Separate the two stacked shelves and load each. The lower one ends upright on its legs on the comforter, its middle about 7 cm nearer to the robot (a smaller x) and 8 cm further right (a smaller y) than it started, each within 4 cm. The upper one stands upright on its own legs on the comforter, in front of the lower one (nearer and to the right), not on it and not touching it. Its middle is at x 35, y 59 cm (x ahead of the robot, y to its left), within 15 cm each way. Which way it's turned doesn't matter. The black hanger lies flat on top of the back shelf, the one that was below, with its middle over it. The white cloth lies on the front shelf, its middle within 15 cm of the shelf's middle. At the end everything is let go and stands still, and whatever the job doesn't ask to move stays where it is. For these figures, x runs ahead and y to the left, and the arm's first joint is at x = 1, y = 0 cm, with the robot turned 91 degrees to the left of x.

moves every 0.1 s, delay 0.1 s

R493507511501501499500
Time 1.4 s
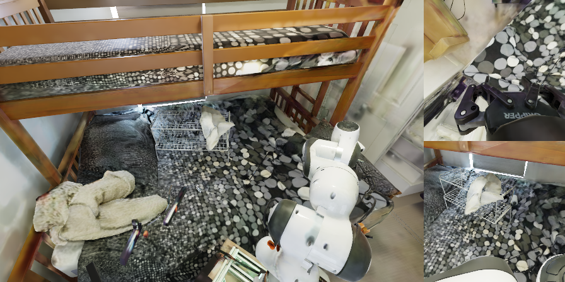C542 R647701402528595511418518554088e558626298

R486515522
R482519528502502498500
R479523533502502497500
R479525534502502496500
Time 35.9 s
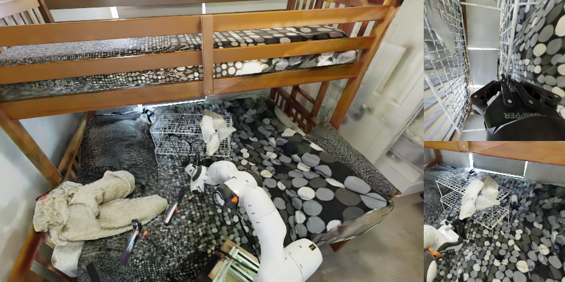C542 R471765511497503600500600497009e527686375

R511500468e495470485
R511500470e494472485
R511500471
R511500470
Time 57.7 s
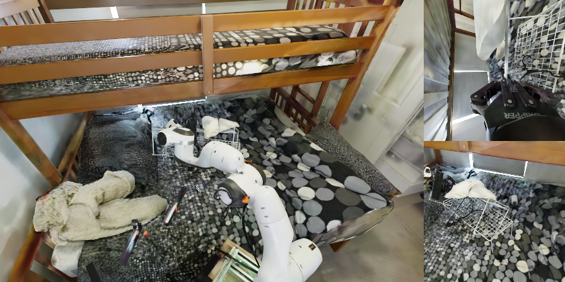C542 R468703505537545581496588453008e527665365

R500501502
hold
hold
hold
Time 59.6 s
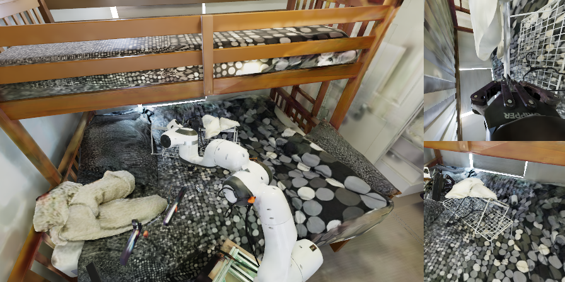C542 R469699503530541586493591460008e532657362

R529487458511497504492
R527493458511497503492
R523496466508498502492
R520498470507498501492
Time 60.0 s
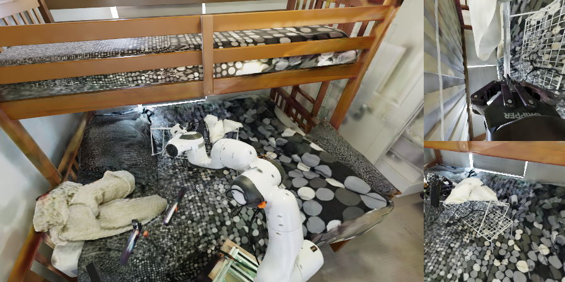C542 R472696495524532592492595469008e538647354

R518497474507499501492
R517496478507499501492
R516494483506500501492
R515492485505500502492
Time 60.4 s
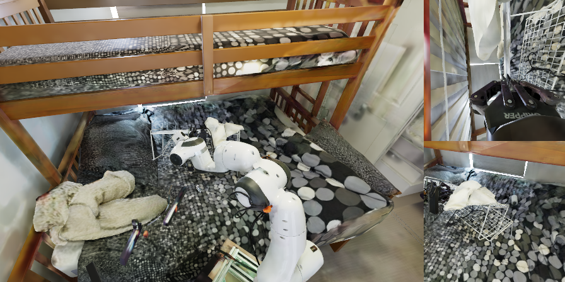C542 R474698489521528594493596473008e541642350

R514491486505500502492
R513491485506500502492
R513492485505501502492
R513493485505501503492
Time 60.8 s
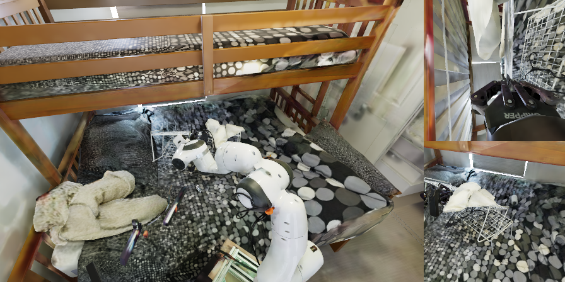C542 R474699487518524595495597476008e542641348

R513493485504501503492
R513493487503502503492
R513493488503502503492
R513492490502503503492
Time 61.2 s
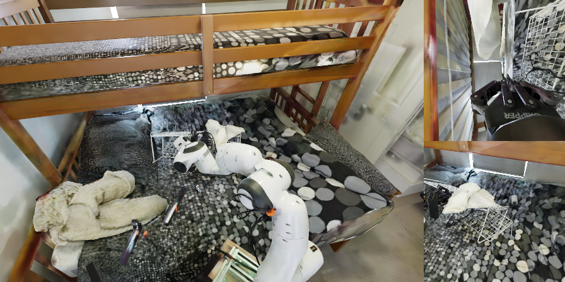C542 R475699485517522596495598479008e542640346

R512492491502503503492
R512492492502503503492
R512492492502503503492
R512492493502503503492
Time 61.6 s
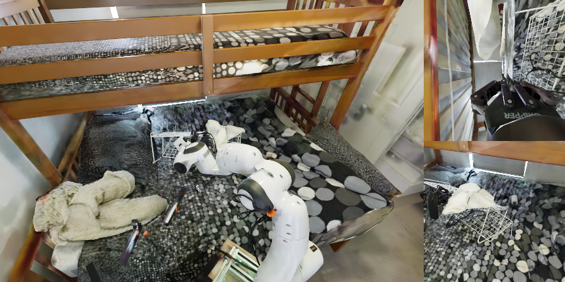C542 R475699484517521596495598479008e543639346

R510494495501502502492
R507496497
R504498499
hold
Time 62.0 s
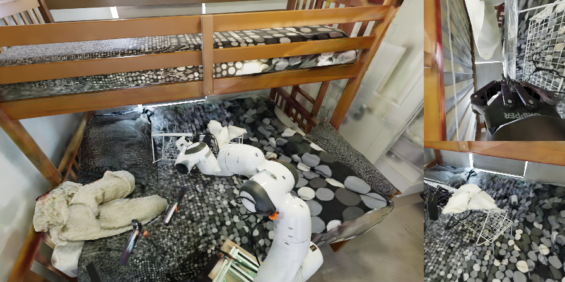C542 R478697483517520596493598481008e544638343

hold
R499501501
R499501501
R499501501
R499501501
R499501502
R499501502
R499501502
R499501502
R502499502500501501492
R505496501500501502492
R511491501500501505492
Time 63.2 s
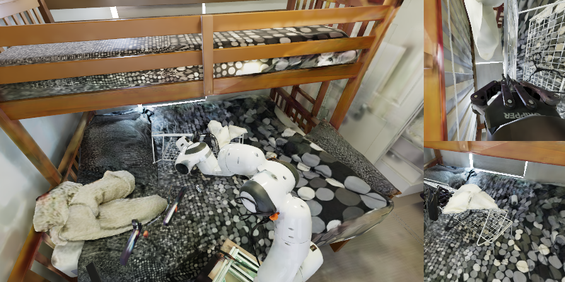C542 R478697482518520596492598481008e544637343

R517486501500501507492
R521483504501502509492
R523481506501503509492
R518484510501505508492
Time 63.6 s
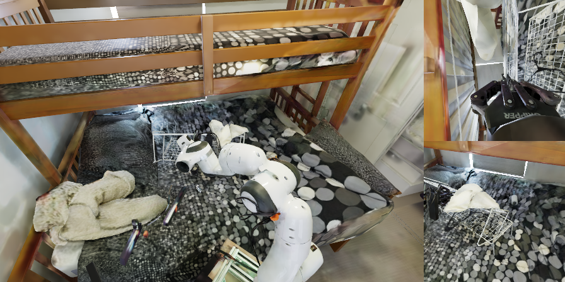C542 R481695483519521596489598481008e545637342

R512488512501506506492
R506492514501507505492
R502495513501506504492
R500497514501506502491
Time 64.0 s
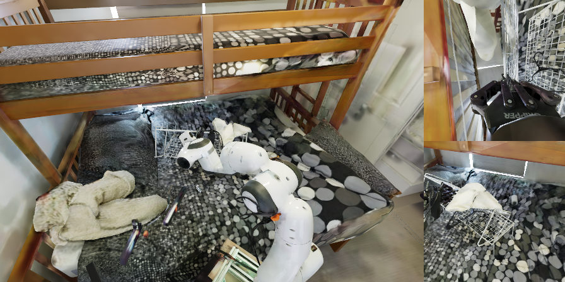C542 R484692485523522595484597482008e545637342

R499499515501506502491
R499499516501507501491
R499499517501507501491
R500499515501506501491
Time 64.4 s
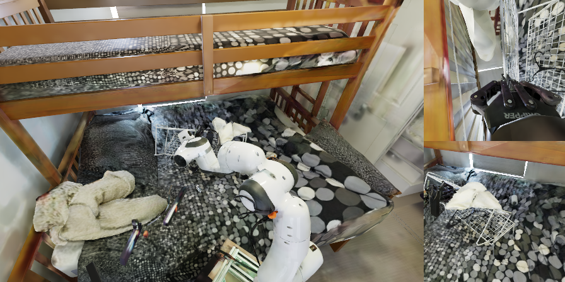C542 R484691487527521594482597483009e543639344

R501499512501504501491
R502499510501503501491
R503498508
R503498507
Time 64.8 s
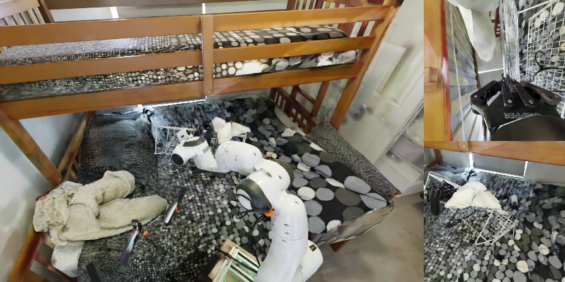C542 R483692489530521593482597484009e542640347

R503498506
R503498505
R502499504
R502499503
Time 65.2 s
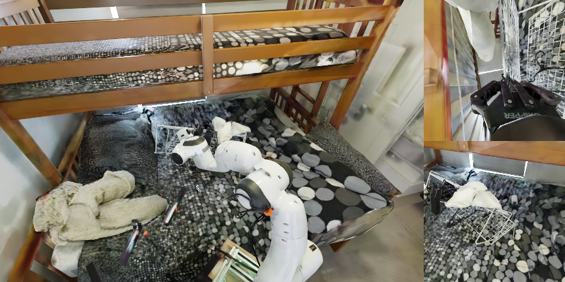C542 R484691490531521593481597485009e541641347

R501499502
R501500501
hold
hold
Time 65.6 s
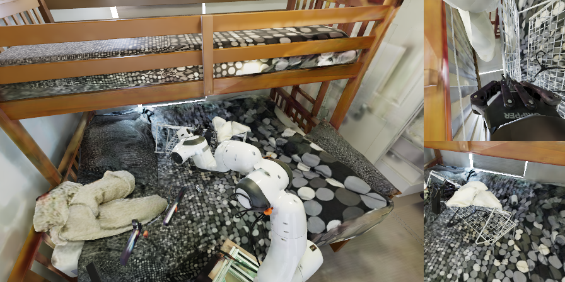C542 R484691491532521593480597485009e541641348

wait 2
R499501499
R498502498499499499491
R495505496498499498491
R492508495496499497491
R490511493495499495491
R488512492494499495491
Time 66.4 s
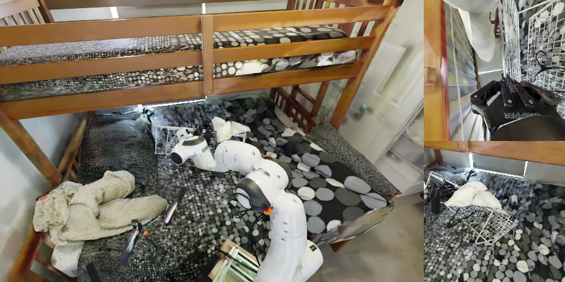C542 R483692490531522593482597483009e541641348

R488514490493500495491
R487513490493500494491
R486514489492500495491
R483517486491499495491
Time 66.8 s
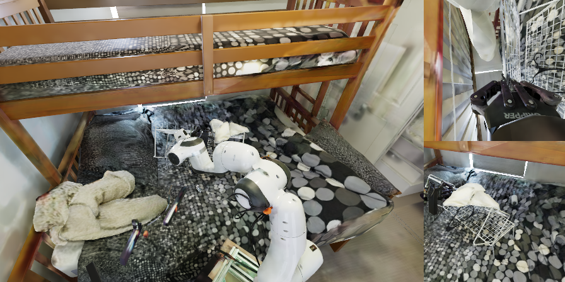C542 R481694488532525591487597478009e540642348

R482518485491498496491
R482519484491498497491
R482518483491498499491
R482517483491498500492
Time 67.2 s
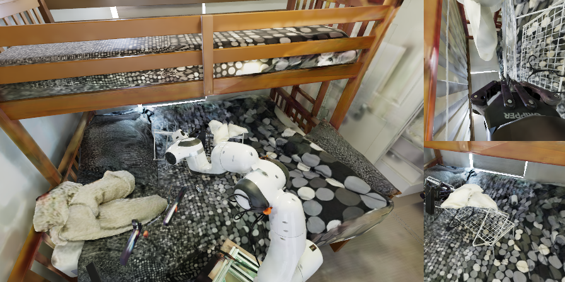C542 R479697486534529589490596472008e539642348

R481516483492498502492
R480516484492498502492
R481514486494498502492
R480514486494498503491
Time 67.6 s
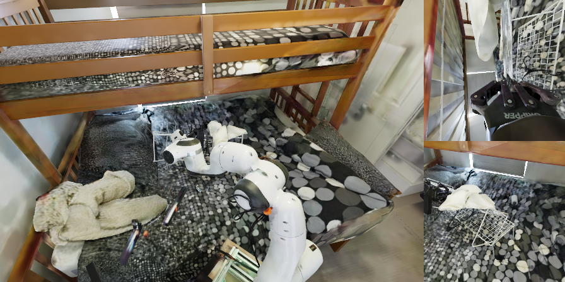C542 R477698483535534587491594467008e539642348

R479513486494498503491
R479513488495497503491
R478512489496497503491
R477512489496497503491
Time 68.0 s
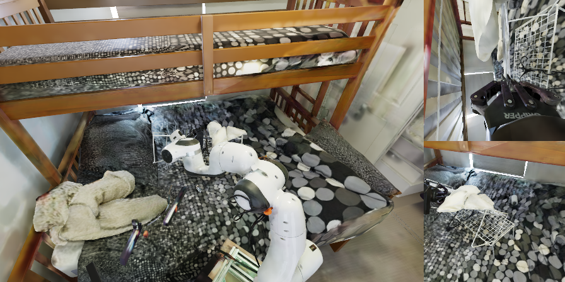C542 R477699482535537586490593464008e539642348

R476511490496497503491
R475511491496497503491
R476510492497497503491
R476510493498497503491
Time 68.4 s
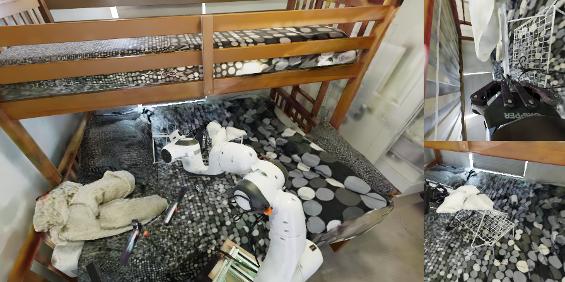C542 R476700481536538585490592463009e539642348

R477509493498496503491
R477509493498496503491
R478508493498496503491
R478508493498496503491
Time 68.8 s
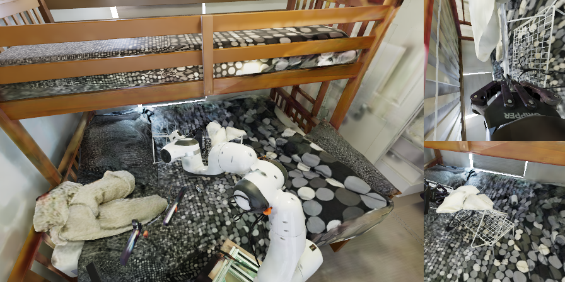C542 R476700481536538585490592463009e538643348

R479508494498497503491
R483506496499497503491
R489503500499498502491
R496501502
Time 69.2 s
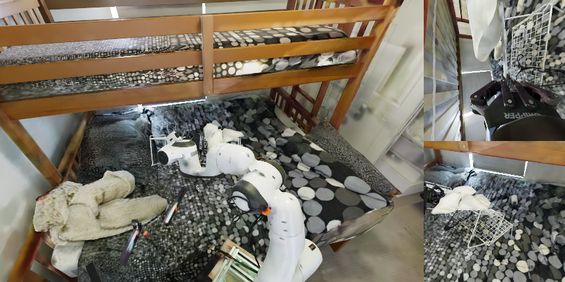C542 R471702479534540585489591461009e537643348

R500499504
R502499503
R502498503
R502498502
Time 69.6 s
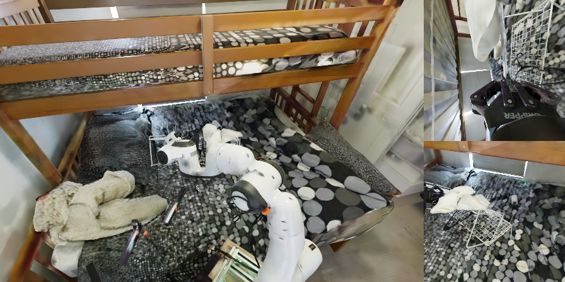C542 R470702479532541585488591460009e537643348

R502499501
R502499501
R502499500
R502499500
R502499500
R502499500
R502499500
R502499500
R502499500
R502499500
R501499500
R500499500499500500491
R499499500498500501491
R497499499497500501491
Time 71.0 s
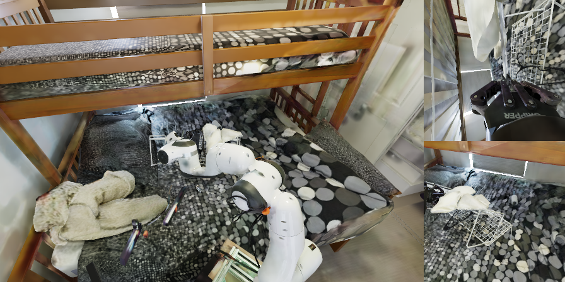C542 R470702479532541585488591460009e537643348

R495499499496500501491
R493500498495500501491
R491501498494500501491
R490502497494500501491
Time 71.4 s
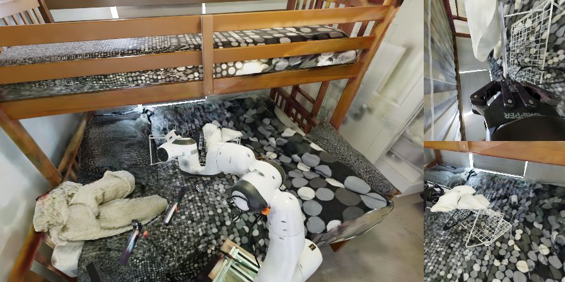C542 R470701480532544584487590458009e537643349

R489503497494500502491
R488504496494500502491
R487504496494500502491
R487504496494500501491
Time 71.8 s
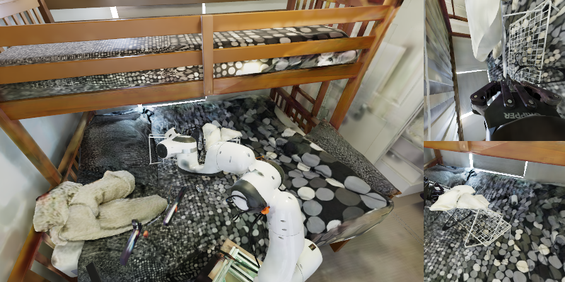C542 R469701480532548582486588454009e536644349

R487504496495500501491
R488504496495500501491
R491504496496501501491
R493504496497501500491
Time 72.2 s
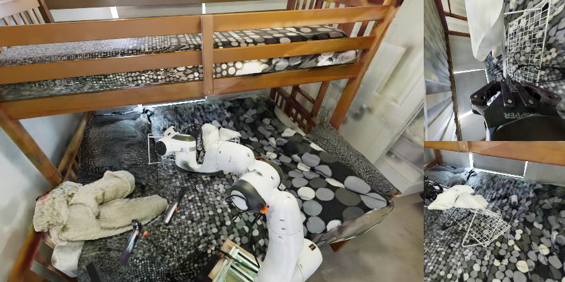C542 R467701480531551580485586451009e536645350

R494504496
R494504496
R495504496
R496503496
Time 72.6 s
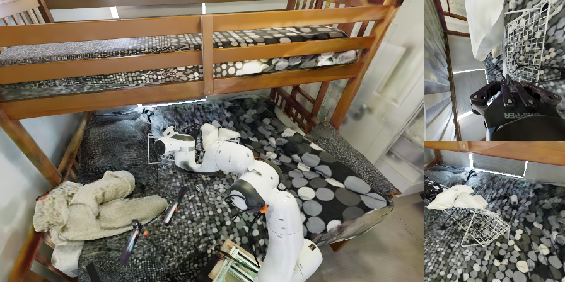C542 R466701479531552580485586451009e535645350

R497503497
R499502499
hold
hold
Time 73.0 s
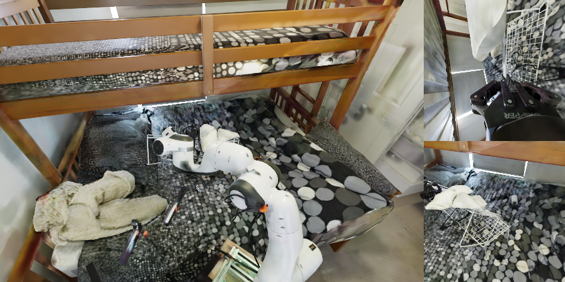C542 R465702479531553579485585449009e535646351

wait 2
R500502500
R498503500499500500491
R496505501
R494507501498500499491
R492508501498500498491
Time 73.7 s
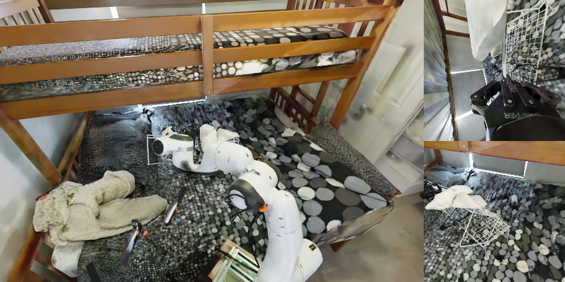C542 R465702479531553579485585449009e535646351

R490510501498500497491
R488513501498499497491
R487515501497499496491
R485518501497499496491
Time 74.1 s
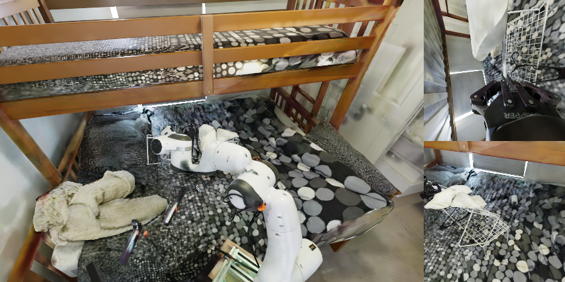C542 R464702479533554578486584448009e533648352

R484520501497498496491
R483523502497498497491
R482525502496498497491
R481528502496498496491
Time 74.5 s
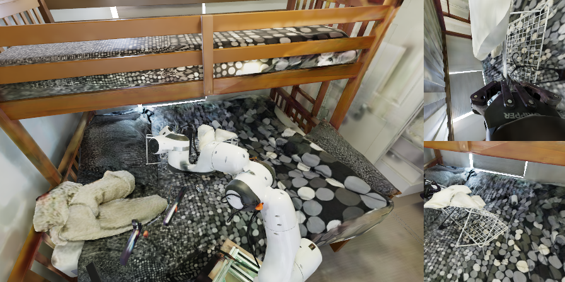C542 R462702479535554577487584447008e532650353

R480529502496497496491
R481529501496497496491
R481531501496496497491
R480533500495496496491
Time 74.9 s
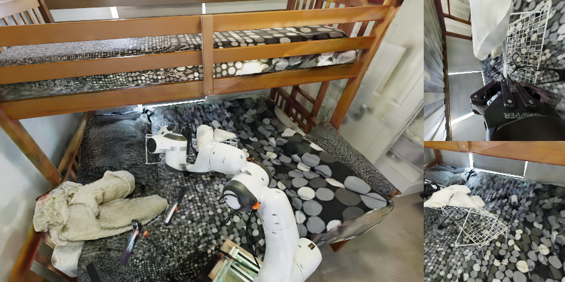C542 R461703480537554576488584447008e529652355

R480534500495495496491
R479535500495495496491
R480534499495495497491
R481534498495495497491
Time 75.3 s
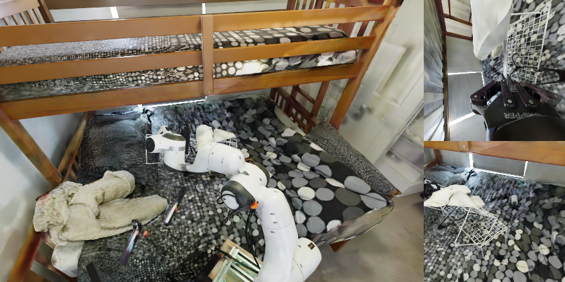C542 R460703481538554575488583446008e528654356

R481534498496495498491
R482533497496495498491
R482533497496495498491
R482533497496495498491
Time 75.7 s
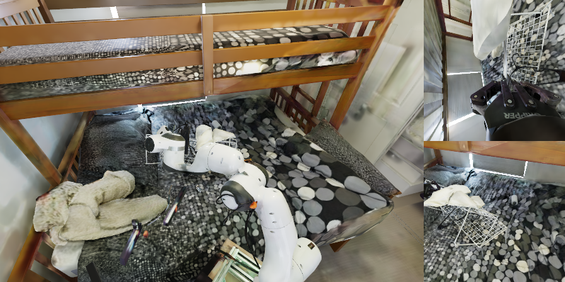C542 R460704481538554575489583446008e528655356

R482533497496495498491
R482532497496495498491
R482532497496495498491
R482532497496495498491
R482532497496494498491
R482532496496494498491
R482532496496494498491
R482532496496494498491
R500500500500500500491
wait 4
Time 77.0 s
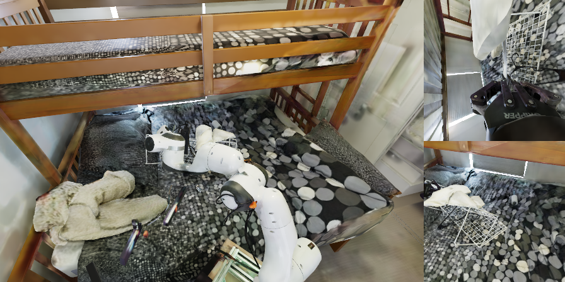C542 R460704481538555575488583445008e527655356

hold
R499501499
R499502497
R499503495
R498504493
R497505490501499498491
R497507488
R496508485500498498491
R496509483500498498491
R496510481500498498491
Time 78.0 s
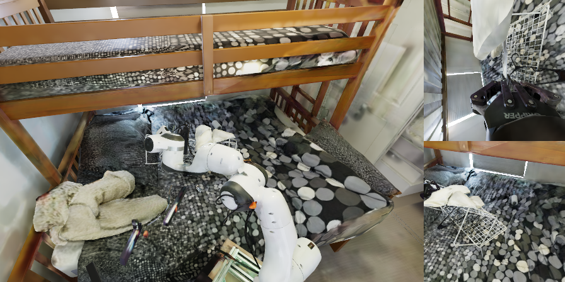C542 R459704480538554575488583446008e527655356

R496511479500498498491
R496511478500497498491
R497512478500497498491
R498511481500498498491
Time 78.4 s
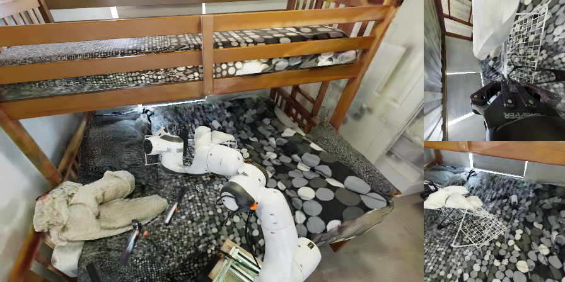C542 R458704477538554575489583445008e527653354

R498511483500498498491
R498511483500498498491
R498512483500498498491
R499512483500498498491
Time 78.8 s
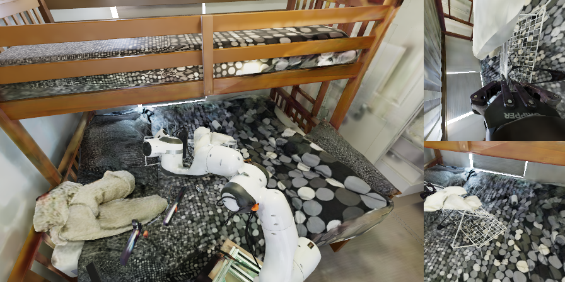C542 R458705475538554575490583445009e528652353

R499511485
R500511487
R500510489
R500510490
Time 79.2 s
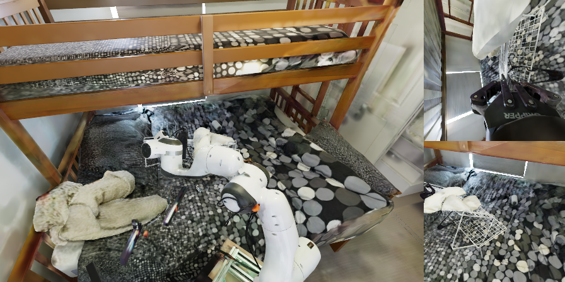C542 R457705473538554575490583445009e528651352

R500510491
R500509491
R501509492
R501508495
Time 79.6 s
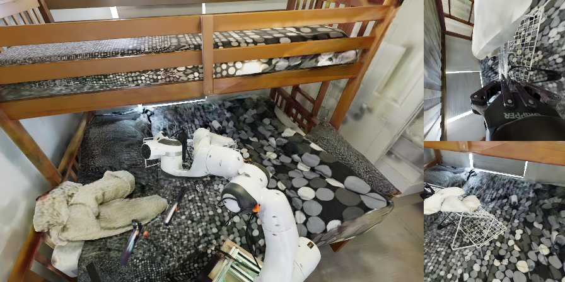C542 R457706472538554575491583445009e528651352

R502507498
R503506501
R503505503
R503505504
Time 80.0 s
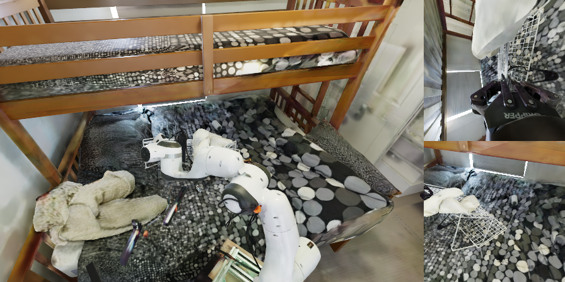C542 R457706470538553576492584446009e528650351

R503505504
R503505504
R503505504
R503505504
R503505504
R503505504
R503505504500500500514
R503505504500500500511
R503505504500500500511
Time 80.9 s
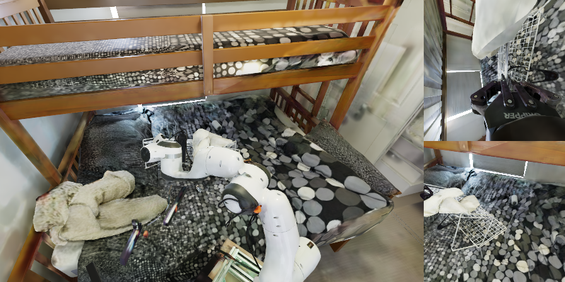C542 R457707470538553576492584446013e528650351

R503501505
R502497506
R500495505
R499494503
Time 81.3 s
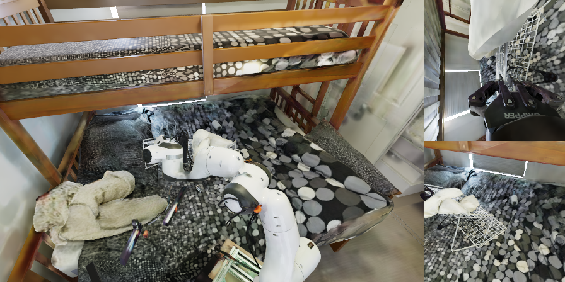C542 R458709470537553576493583445020e529650351

R499494502
R499494502
R499494502
R499496501
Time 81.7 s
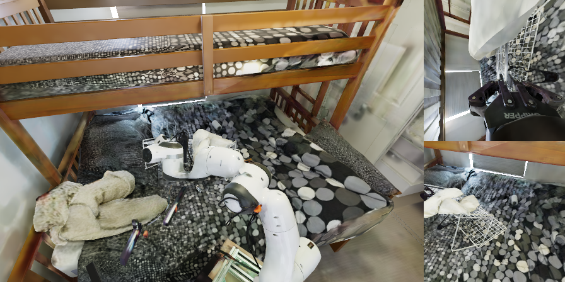C542 R458709471537553576492583445020e529650351

R499499504499500499500
R499502506
R498505509497500498500
R498507510496499498500
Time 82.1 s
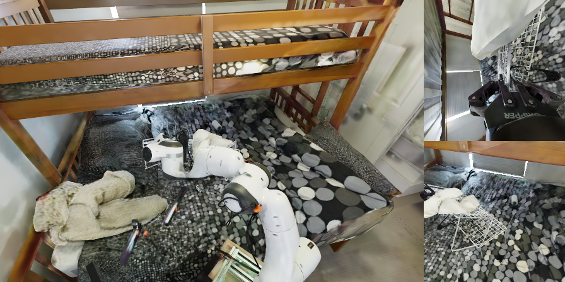C542 R457708471537553576491584446020e529650352

R498508510496499498500
R498508509496499498500
R497508509497499498500
R496508508497499498500
